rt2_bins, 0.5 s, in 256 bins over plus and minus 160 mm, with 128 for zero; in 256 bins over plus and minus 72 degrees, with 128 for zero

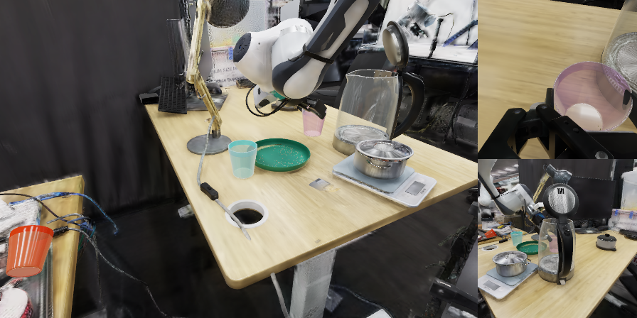R 647 -153 102, -8 -79 -61, -100 10 1, 73. Camera 202 531 378, 67 -56 -48, -66 -75 -3

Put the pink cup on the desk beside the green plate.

0 128 129 127 128 128 128 161
